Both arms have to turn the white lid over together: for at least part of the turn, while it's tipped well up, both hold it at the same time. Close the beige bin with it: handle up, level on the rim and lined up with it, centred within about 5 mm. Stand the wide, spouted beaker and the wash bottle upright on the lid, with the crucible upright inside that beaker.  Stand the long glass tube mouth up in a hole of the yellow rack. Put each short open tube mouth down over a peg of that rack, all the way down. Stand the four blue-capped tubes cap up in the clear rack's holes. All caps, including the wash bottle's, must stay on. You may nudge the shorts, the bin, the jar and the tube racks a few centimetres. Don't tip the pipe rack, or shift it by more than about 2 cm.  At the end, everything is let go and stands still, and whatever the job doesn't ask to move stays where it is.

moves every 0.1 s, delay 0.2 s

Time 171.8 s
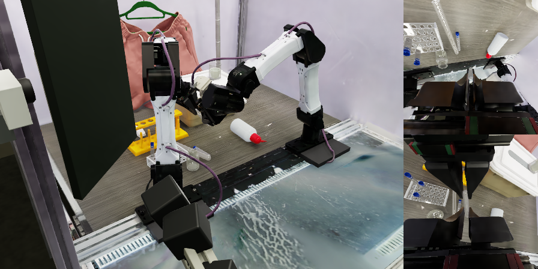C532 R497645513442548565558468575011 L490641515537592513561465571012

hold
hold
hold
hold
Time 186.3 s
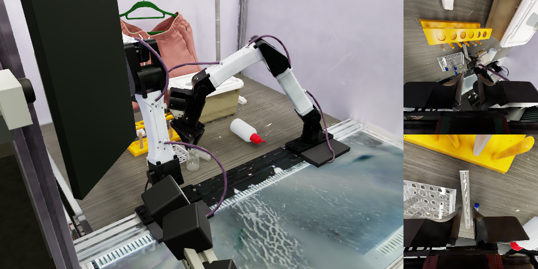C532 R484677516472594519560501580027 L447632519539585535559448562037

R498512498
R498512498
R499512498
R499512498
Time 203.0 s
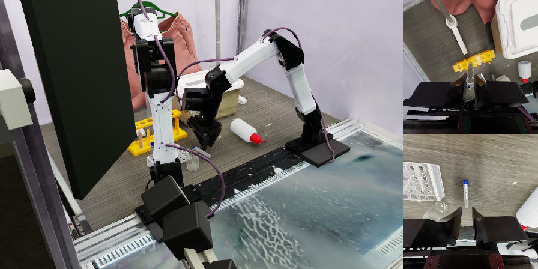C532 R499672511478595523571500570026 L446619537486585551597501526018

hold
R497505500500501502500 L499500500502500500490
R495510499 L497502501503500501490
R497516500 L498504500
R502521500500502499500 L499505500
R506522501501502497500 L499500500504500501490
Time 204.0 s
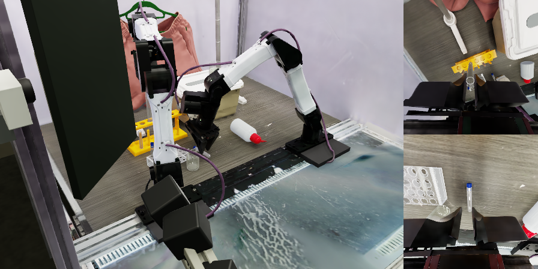C532 R496676510475594522572503570026 L446624537486586549597501526018

R507513502 L498507505507500502490
R508514502501501497500 L498514504507501502490
R508514502501501497500 L498516505507501502490
R508513502501501497500 L498515504507500502490
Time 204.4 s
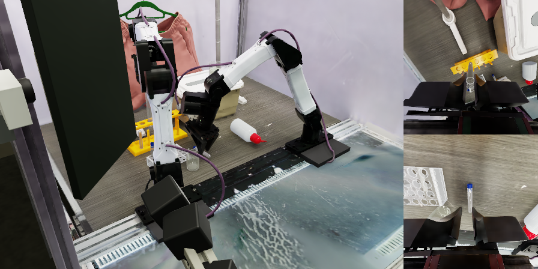C532 R496676510474594522572503570026 L446628537486586549597501526018

R508513502501501497500 L498511504507500502490
R508513502501501497500 L498506504507500502490
R509513503501501496500 L498502503506500502490
R509512503501501496500 L498499503506500502490
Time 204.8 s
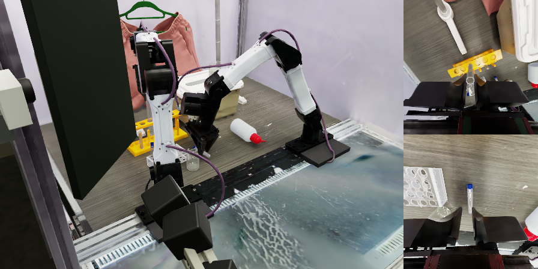C532 R496677510474594522572503569026 L446637537487587548597501526018

R509512502501500496500 L499498502505500501490
R509511502501500497500 L499499500505500501490
R509512502501500497500 L500499499504500501490
R509512502501500497500 L499501498504500501490
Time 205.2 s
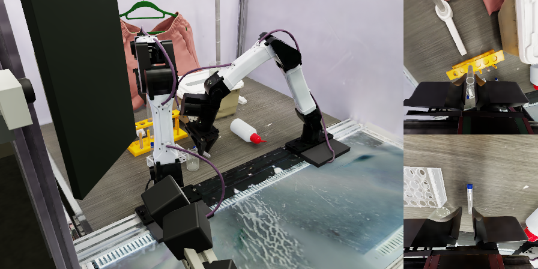C532 R496678510474594522572503569026 L446640537486586549597501526018

R507509502501500497500 L500500498503500501490
R502503501 L500500498503501501490
hold
hold
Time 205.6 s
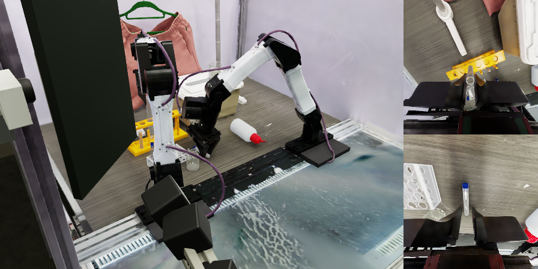C532 R498680511477595523572501569026 L446641537486585550597501526018

hold
hold
hold
hold
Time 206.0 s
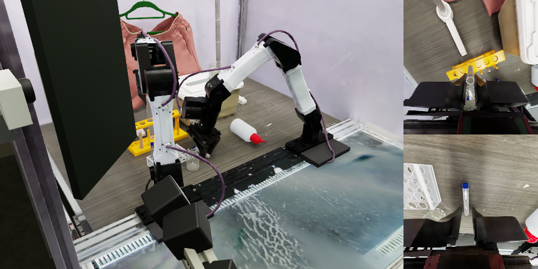C532 R498680511477595523572501569026 L446641537485585551597501526018

hold
hold
hold
hold
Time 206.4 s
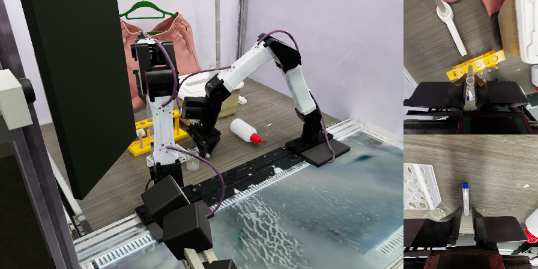C532 R498680511477595523572501569026 L446641536485584552597501526018

hold
hold
hold
R500501500500500500493 L500500500500499500514
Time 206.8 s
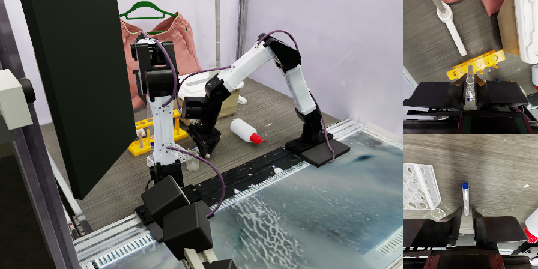C532 R498680511477595523572501569026 L446641537485584552597501525018

R500501500500500500493 L499500500500499500512
R500501500500500500486 L499500500500499499511
R499501499499500500488
R498501498499500500489
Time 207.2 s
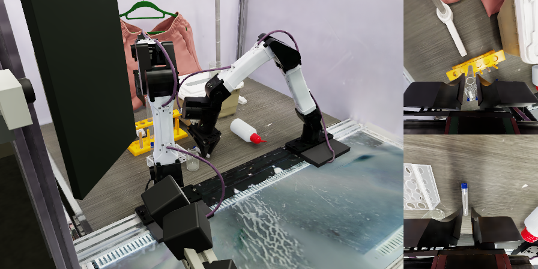C532 R498680511477594524572500569020 L446641537485584552597501525029

R498501497499500501494
R498501497499500501495
R498501498498500501495
R498501498
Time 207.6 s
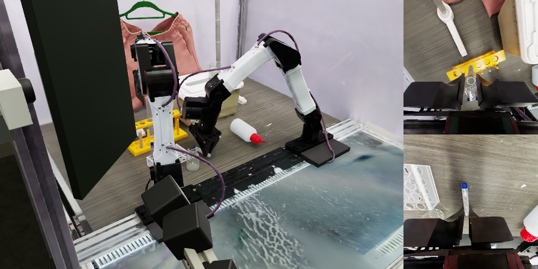C532 R498680511478594525572499569012 L445641537485584552597501525030

R498500498
R498501497 L502493496498500500500
R498500497 L503487492497500499500
R502492498499500499490 L503480492
R505484499499500498490 L502475493
R503476499 L503474493
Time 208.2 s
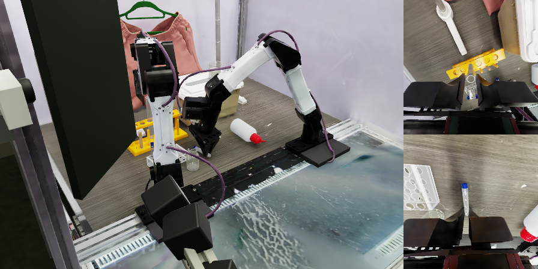C532 R498680511478594525572499569011 L446640536486585551597501525030

R501467499499500499490 L503474492499501499500
R498465499499500501490 L513480489499506492500
R497466499500499504490 L524485486499510485500
R492463502503495510490 L528491483499513480500
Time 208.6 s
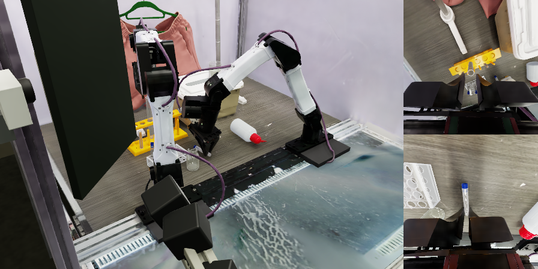C532 R498678511478595523572499569011 L446631535488585551597499525030

R484456504506490516490 L529492482499515478500
R482449505508486522490 L528490483501516477500
R481446505511483525490 L527489484501516478500
R482447504512482526490 L528490485502517478500
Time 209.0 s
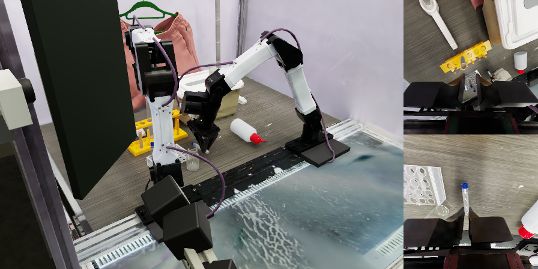C532 R496675511472593523570503572011 L451632531506587549597483518030

R481448503513482526490 L529491485502517478500
R480449504513482526490 L530494486501517478500
R481449504513483526490 L531497485500516477500
R481447504513483527490 L532501485499516477500
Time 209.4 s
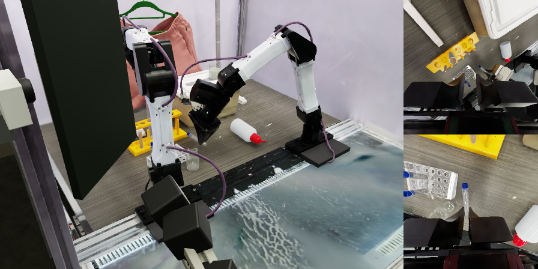C532 R493666511451584523556511582011 L457630527529583548593464507030

R481446503512484527490 L532504484499515477500
R483448503511485526490 L532506482498514478500
R484451502510487524490 L532509481497513479500
R486455501509489521490 L529508482497511482500
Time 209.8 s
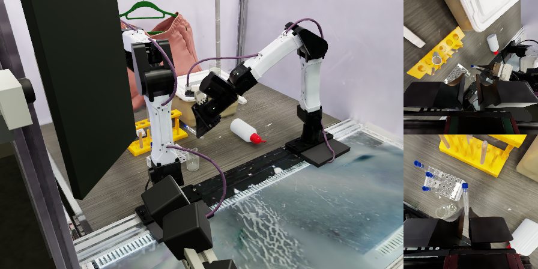C532 R491658512431570519539513591011 L464630524551574544584446494030

R488461501507491516490 L522506486497509486500
R490464501505493514490 L519506488497508488500
R493467501504494512490 L517506490497507489500
R495469501503494512490 L517508489497506489500
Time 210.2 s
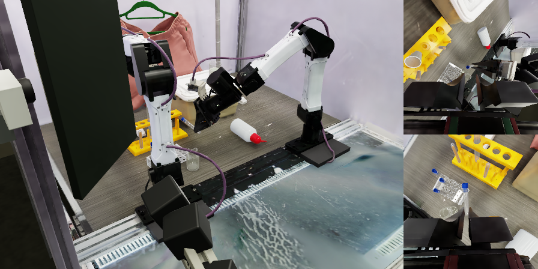C532 R489654513422560517530512595011 L469631521561569539578438490030

R496470501503494511490 L518509489496506488500
R496470501503495511490 L518508489496506489500
R496470502503495511490 L517507490497506489500
R496471502502496510490 L515506490497506490500
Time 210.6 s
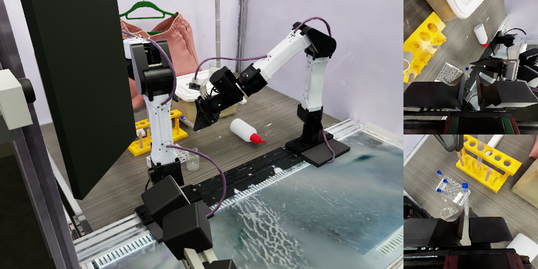C532 R489653512418556514525511596011 L472633519566565536573433488030

R496472502502497509490 L513504491497505492500
R495473503501498508490 L512503493497504493500
R496474502501499507490 L511502493497503494500
R497475502501499507490 L511502494498503494500
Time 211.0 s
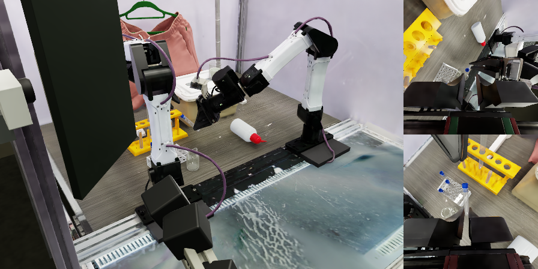C532 R488652512416553513522511597011 L473634519569563535571431486030

R497477502501499506490 L510502494498503494500
R497484502501499504490 L509502494498503495500
R498493501 L506501496498502496500
L504500498
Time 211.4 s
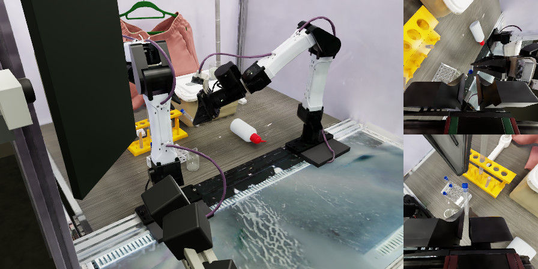C532 R488646513413548512520511597011 L474634518572561533568428486030

L502500499
R498500499
R498500499
R498500499
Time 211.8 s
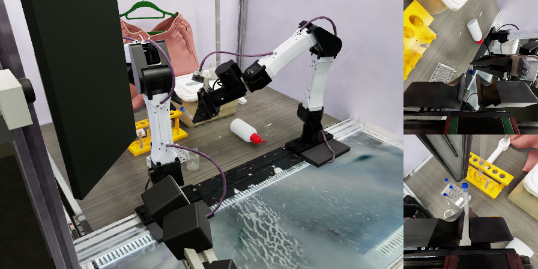C532 R488645513413548512520511597011 L475634517573560532566426486030

hold
R500503500
R501504500
R501505500
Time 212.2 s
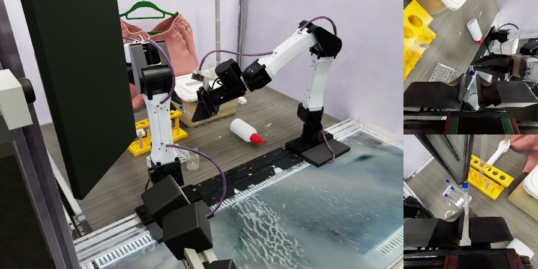C532 R487644513413547512520511597011 L475634517574560532566426486030

R501505500
R501505500
R501503500
hold
hold
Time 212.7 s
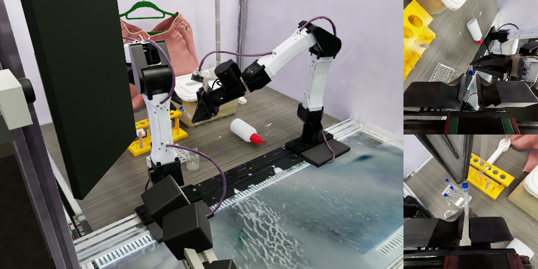C532 R487645513413548512520511597011 L475634517574560532566426486030

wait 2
L503503503501499501500
L507506505501498501500
L510509504
L510507503501497502500
L507503502503497502500
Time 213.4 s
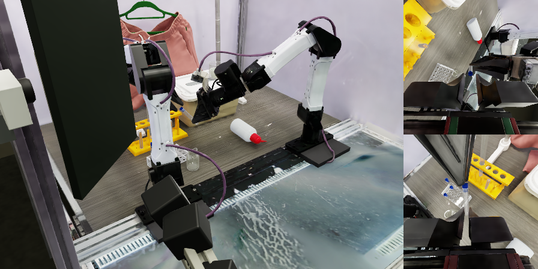C532 R487645513413548512520511597011 L477636517574560531566426487030

L506499501504497503500
L505497500504498503500
L505497500503499503500
L505499499502499503500
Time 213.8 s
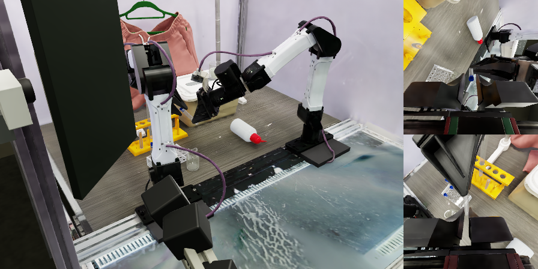C532 R487645513413548512520511597011 L480639517574560531565425488030

L503499499502499503500
L501498499502498503500
L499496500503498503500
L498495500503498503500
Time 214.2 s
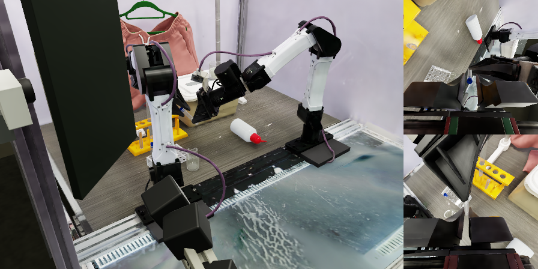C532 R487645513413548512520511597011 L482640517575560530565425488030

L498496500503499503500
L498496500503499503500
L498496500502499503500
L498498500
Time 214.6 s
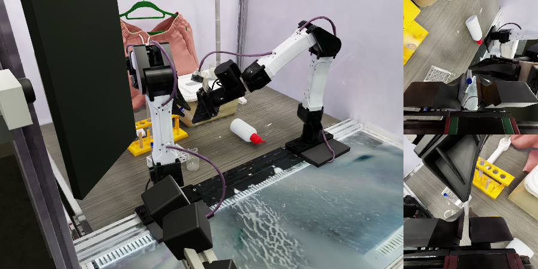C532 R487645513413548512520511597011 L482640517574560531565425488030

hold
L499502501500500501493
L500502501500500500493
L500501500500500500486
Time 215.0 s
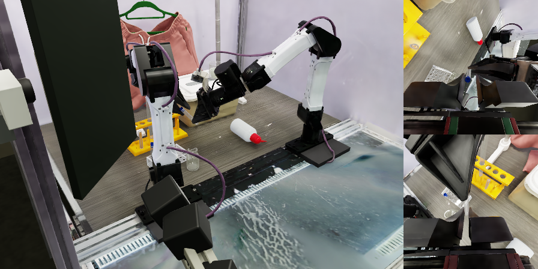C532 R487645513413548512520511597011 L482639517572561532567427487028

L500501500500500499486
L500501500499500499488
L503498499500500498492
L503497499500500497494
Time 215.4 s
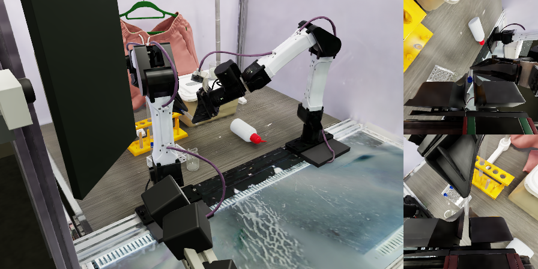C532 R487646513413549512520511597011 L481640517571562533569429487013

L503498499500500497495
L503497499500500497495
L503498499
L502497499
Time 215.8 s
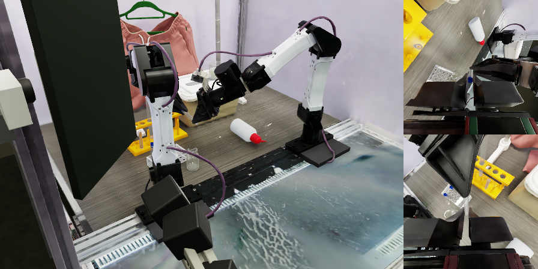C532 R487646513414549512520510597011 L481640517571562533569428487012

L502497499
L502497499
L502497500
L502497500
L502498500
L501498500
L501498500
L501498500
L501498500
L501498500
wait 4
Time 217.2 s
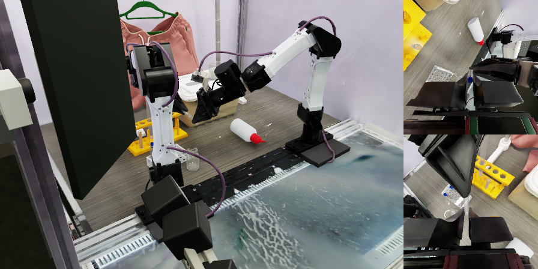C532 R487646513413549512520511597011 L481639517572561533568427487012

hold
R500500500500500501520
R500500500500500501520
R500500500500500501519
L496505501500500505490
R501502501 L494507502500500507490
R502502501 L493508502500500507490
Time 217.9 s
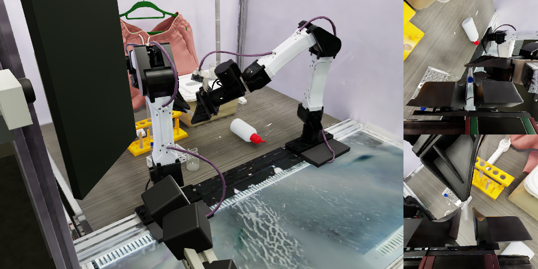C532 R487645513413548512520511597030 L483637516576556532562423487012

R502503501 L493508502500500507490
R502503500 L493507503500499507490
R502503500 L494505503500500506490
R509498500500501498500 L495503503501500504490
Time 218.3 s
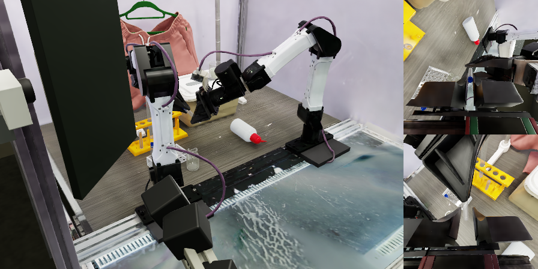C532 R487645513413547512520511597030 L483638516575558532564424488012

R517494501500501496500 L497501503
R523488501501502496500 L499501502
R527485502501502496500
R534497508499509494500 L494505504501497506490
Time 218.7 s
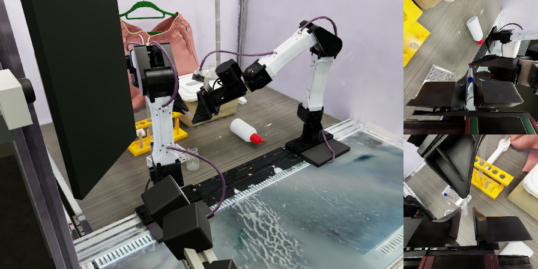C532 R489643513413548512520511597030 L482639516572561532567427488012

R541510515498516491500 L488510506502494513490
R538519517498517489500 L488511506502493514490
R539524521498519488540 L487513502503491518490
R540525523499520488540 L487516497502490520490
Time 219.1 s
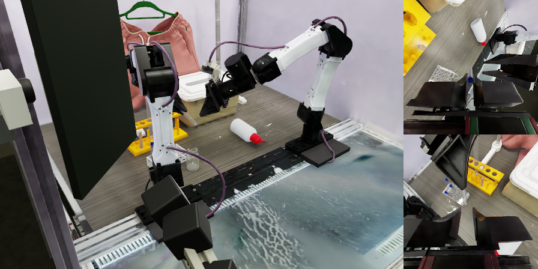C532 R498640516415549519529513595030 L479641519566566536574434488012

R544528527499521488540 L486519495502488523490
R546528529499522488517 L484520497503487525490
R535522522499517490513 L486516499502489519490
R535521524500518490500 L485516501502489518490
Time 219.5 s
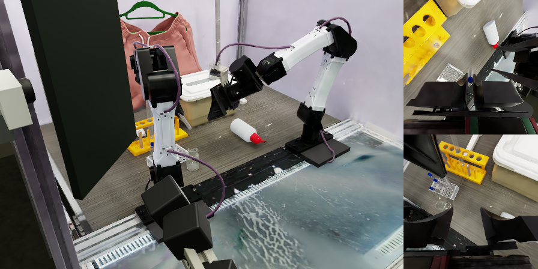C532 R507645522424556532545512588081 L477644517548577542586451491012

R537522527500519489500 L483516502502489519490
R533520523500516491500 L487515499501491515490
R537521527500517490500 L487514498502490517490
R539521529500518490500 L484513499504489518490
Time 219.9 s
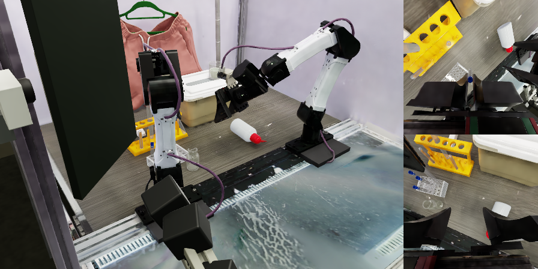C532 R514649526431561539556511582085 L474647517533582546593465496012

R534518525501515491500 L487513499503490515490
R534518525501515490500 L488512499503491514490
R532517522501514491500 L487510501503491513490
R532517523501515490500 L489512500503491513490
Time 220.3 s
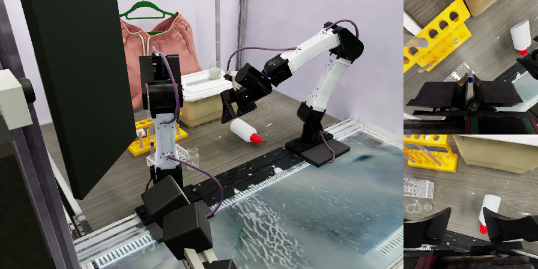C532 R521654532440565546567510574085 L472649516518585549598479500012

R530515520502513491500 L491510499502492511490
R526513517502511491500 L492509498502493509490
R524512516502510492500 L493508498502494507490
R523510515502510492500 L495509497502495506490
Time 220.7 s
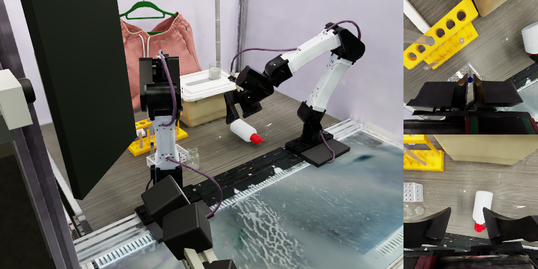C532 R527657536447569550574508566085 L470652516506586551599490504012

R522509515503509492500 L497509497501496506490
R521508513503508492500 L497508498501496505490
R521509513503508492500 L497508498501496505490
R522509514503508492500 L496509497501496504490
